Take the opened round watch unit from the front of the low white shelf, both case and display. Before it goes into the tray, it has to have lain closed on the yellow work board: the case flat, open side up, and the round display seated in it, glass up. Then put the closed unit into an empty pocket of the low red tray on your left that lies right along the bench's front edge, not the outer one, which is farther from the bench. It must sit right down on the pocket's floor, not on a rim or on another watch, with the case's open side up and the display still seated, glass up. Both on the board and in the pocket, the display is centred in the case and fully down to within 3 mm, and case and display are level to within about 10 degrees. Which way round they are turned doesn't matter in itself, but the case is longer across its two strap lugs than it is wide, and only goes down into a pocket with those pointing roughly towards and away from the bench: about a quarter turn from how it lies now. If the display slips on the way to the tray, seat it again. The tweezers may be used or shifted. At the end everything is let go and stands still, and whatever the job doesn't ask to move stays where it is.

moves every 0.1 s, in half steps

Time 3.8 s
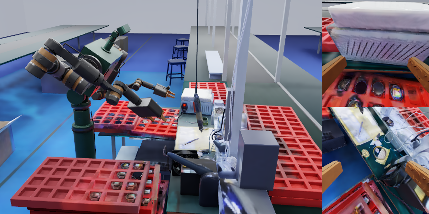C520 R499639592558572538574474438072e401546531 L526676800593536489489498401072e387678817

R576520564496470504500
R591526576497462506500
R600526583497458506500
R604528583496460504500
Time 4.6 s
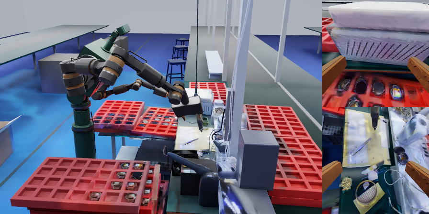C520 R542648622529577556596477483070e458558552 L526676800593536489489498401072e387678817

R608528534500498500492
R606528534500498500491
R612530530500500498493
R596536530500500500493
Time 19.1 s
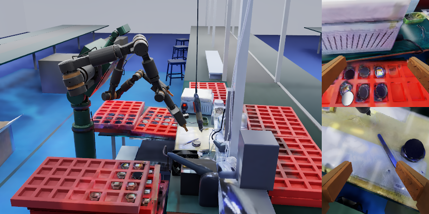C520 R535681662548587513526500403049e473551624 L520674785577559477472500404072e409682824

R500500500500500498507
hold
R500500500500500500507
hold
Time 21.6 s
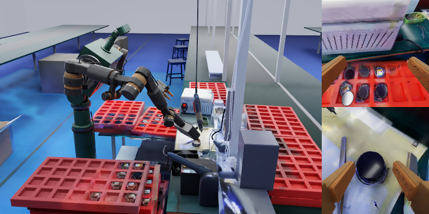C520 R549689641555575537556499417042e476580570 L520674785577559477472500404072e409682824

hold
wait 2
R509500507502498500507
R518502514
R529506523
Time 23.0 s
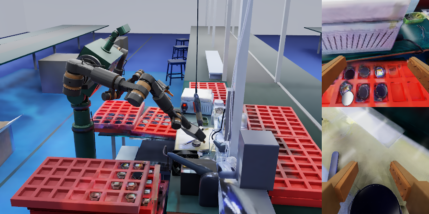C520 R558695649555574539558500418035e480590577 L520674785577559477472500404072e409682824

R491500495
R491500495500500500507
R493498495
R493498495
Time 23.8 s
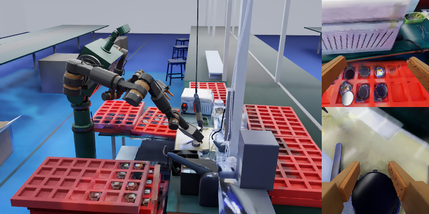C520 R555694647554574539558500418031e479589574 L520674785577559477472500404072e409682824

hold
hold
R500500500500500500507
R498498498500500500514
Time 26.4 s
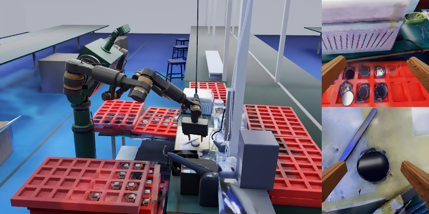C520 R548691643510593537596500473061e482585582 L520674785577559477472500404072e409682824

R502506500
R500504500
hold
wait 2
R500504500
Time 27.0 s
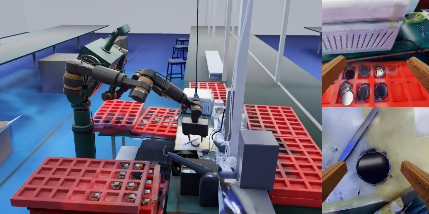C520 R548692643510593536597500474061e482586584 L520674785577559477472500404072e409682824

R500508502
R498516502
R498520502
R498518500
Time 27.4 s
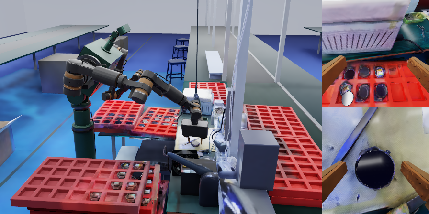C520 R548695643509593536597500475061e483588584 L520674785577559477472500404072e409682824

R498516500
R500510500
R500506500
hold
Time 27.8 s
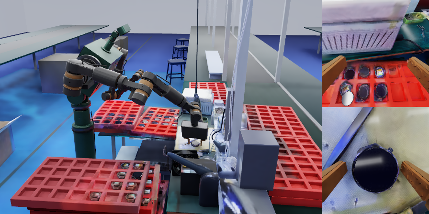C520 R547697643509593536597500475061e483589584 L520674785577559477472500404072e409682824

hold
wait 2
R500500500500500500495
R500500500500500500495
R500500502500500500490
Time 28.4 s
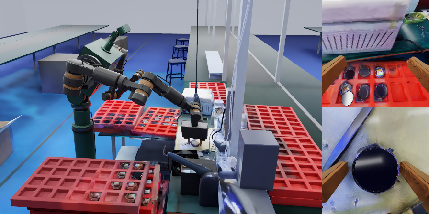C520 R547697643509593536597500475055e483590584 L520674785577559477472500404072e409682824

R500500500500500500490
R500500500500500500490
R500500500500500500491
R500500500500500500492
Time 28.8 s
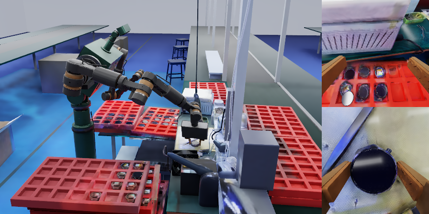C520 R548697643509593536597500475049e483590584 L520674785577559477472500404072e409682824

R500500500500500500495
R500500500500500500495
R500500500500500500505
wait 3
R500496500
R500492500
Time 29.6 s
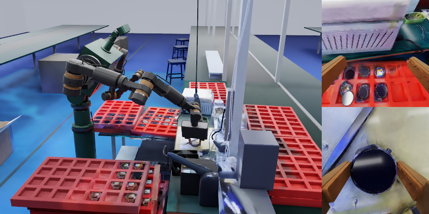C520 R548697643510593536597500475049e483589584 L520674785577559477472500404072e409682824

R496486504500508500500
R493482507500516500500
R484484516500530502500
R478486521500542500500
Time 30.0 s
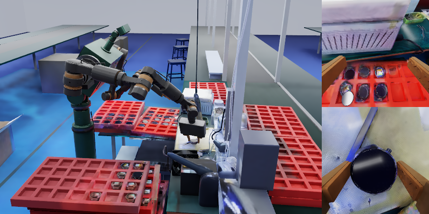C520 R546693646516593534590500457049e482582585 L520674785577559477472500404072e409682824

R472490521498546500500
R475490525498548500500
R477492533498548500500
R481496542500550500500
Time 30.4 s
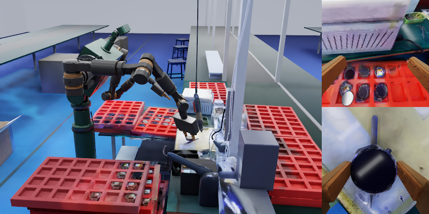C520 R541692652528593525566501425049e481569597 L520674785577559477472500404072e409682824

R483498550498550500500
R486498554498550500500
R489498560498548500500
R490500555498548500500
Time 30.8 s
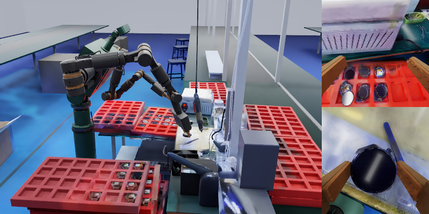C520 R538691664534593512531501405049e477562626 L520674785577559477472500404072e410682824

R491500563498548498500 L497498492502498504500
R492500569498548498500 L494496483503496508500e536508480
R495500577498550498500 L492490461502494516500e572512446
R499500579498550498500 L488488445505492524500
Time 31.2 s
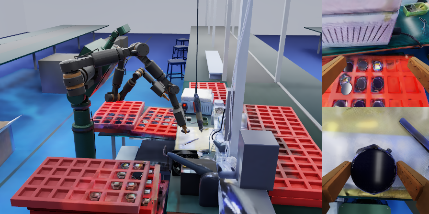C520 R537691678537593496490500401049e467566654 L517675781571569483476501403072e420683816

R501502578498542498500 L488482431505492526500
R502504570500538498500 L488482427505492528500
R500512558500526500500 L492486426505494528500
R501518546500514500500 L496492426505496530500
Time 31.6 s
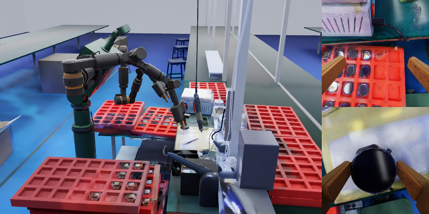C520 R537693692535593487465500406049e460578667 L513673766554584491481502402072e440680793

R503518528500508500500 L496498432505498528494
R502518514 L499498436503500526493
R500512504 L499498456502500520495
R500506500 L501496474501500512500
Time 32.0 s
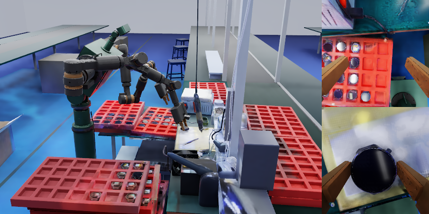C520 R538696695534593486463500407049e461584667 L512673755538592493481501402066e449674778

L502498486
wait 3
R500502500
hold
R500504500
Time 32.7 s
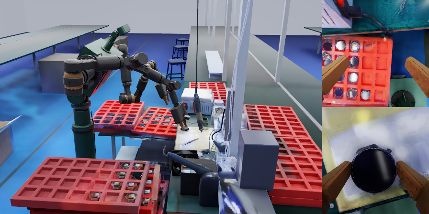C520 R538696695534593486463500407049e461585667 L513674754537593494481501402066e450673776

R500506500
R500506500
R500504500
R500500500
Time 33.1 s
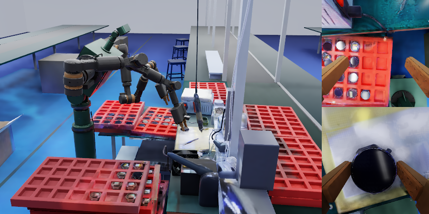C520 R538697695534593486463500407049e461585667 L513674754537593494481501402066e450673776

hold
R498500500
R498498498
hold
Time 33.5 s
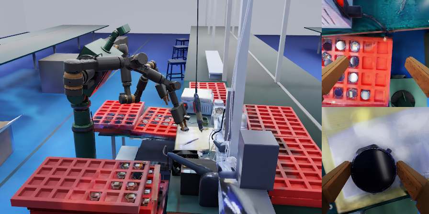C520 R538697695534593486463500407049e461585667 L513674754537593494481501402066e450673776

hold
hold
hold
R500500500500500500514
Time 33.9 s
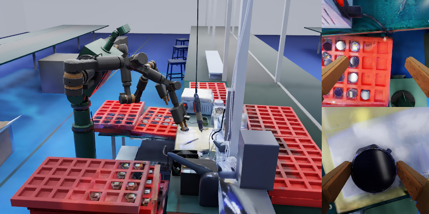C520 R538697694534593486463500407052e461585667 L513674754537593494481501402066e450673776

R500500500500500500513
R500500500500500500506
hold
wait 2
R500492500
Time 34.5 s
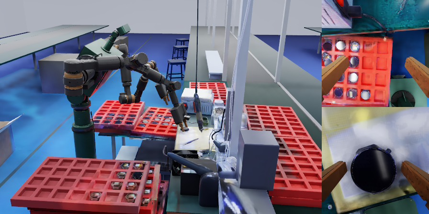C520 R538696694534593486463500407062e461584667 L513674754537593494481501402066e450673776

R498484502
R494472487500494500500 L505502489
R493460473500488500500 L509502477
R487458439500476500500 L519504450502500504500
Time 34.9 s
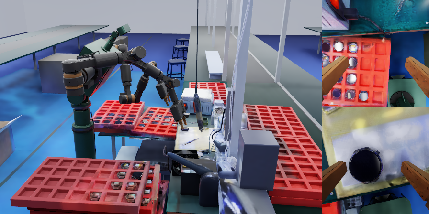C520 R536690690535593489471500404062e460573665 L514674750536593494481501402066e451672774

R480462412500466498500 L528508428
R468470393500462500500 L535508416501502506500
R469470387500458500500 L536510409501502508500
R463476385500456502500 L538508407501502506500
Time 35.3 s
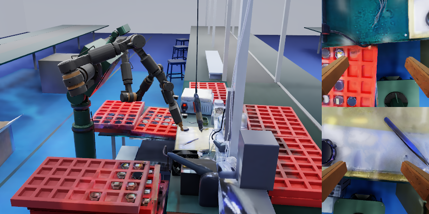C520 R530684667538593500504499400062e465553646 L522676731532595495480501402066e455665764

R465474381502454502500 L538508407501502506500
R469476389502458502500 L536508409501500506500
R473480398502464502500 L538506409503502506500
R484484427502476500500 L536508411
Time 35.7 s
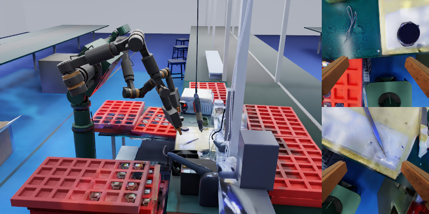C520 R524679645535593512535499406062e471544612 L530679712528596496479501402066e460655754

R489490455502486500500 L537508413500500504500
R496496480502494500500 L527522433
R500498496 L522530447502502502500
R500500500 L515534468e502478482
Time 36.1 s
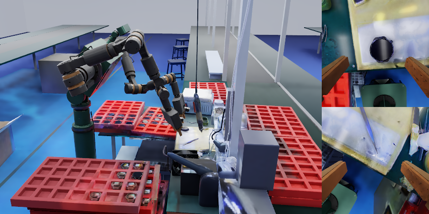C520 R523678641535593514539500408062e470544603 L536684697526596496479501402066e464646748

R500500500 L508534485e495492489
L501524492
L500512498
L500504500
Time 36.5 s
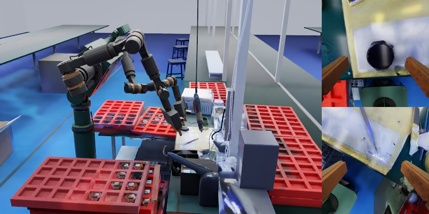C520 R523678641535593515539500408062e470544603 L537688696527596496479502402066e464645747

hold
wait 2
L500506498
L502512496
L501522494498500502500
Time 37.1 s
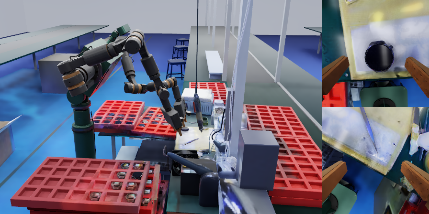C520 R523678641535593515539500408062e470544603 L537690695526596495478501402066e464646747

L501530492
L500528496
L500522500
L500516500
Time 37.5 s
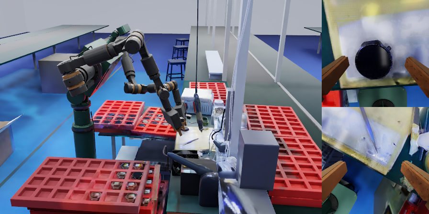C520 R523678641535593515539500408062e470544603 L537694694526596494478500402066e463646748

L500508500
hold
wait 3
L500500502
L498502504
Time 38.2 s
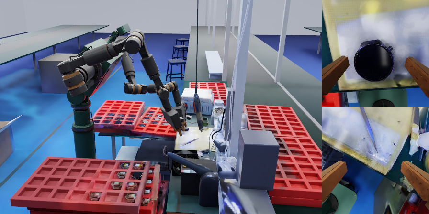C520 R523678641535593515539500408062e470544603 L537695694526597494478500402066e463646748

L500504504
L500504504
hold
hold
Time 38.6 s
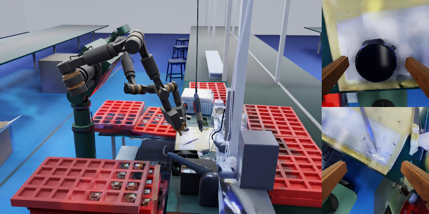C520 R523678641535593515539500408062e470544603 L537696694525597495479500402066e463647748

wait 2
L500500500500500500495
L500500500500500500495
L500500502500500500491
L500500500500500500491
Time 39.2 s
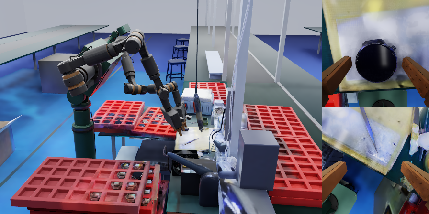C520 R523678641535593515539500408062e470544603 L537696695525597494479500402057e463647748

L500500500500500500491
L500500500500500500491
L500500500500500500491
L500500500500500500491
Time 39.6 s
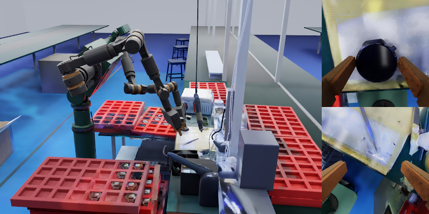C520 R523678641535593515539500408062e470544603 L537696695525597494479500402049e463647748

L500500500500500500492
L500500500500500500495
L500500500500500500495
L500500500500500500506
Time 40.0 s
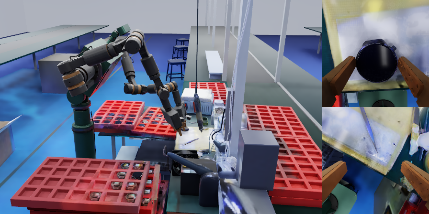C520 R523678641535593515539500408062e470544603 L537696695525597494479500402048e463647748

hold
hold
hold
L498494502
L496488504
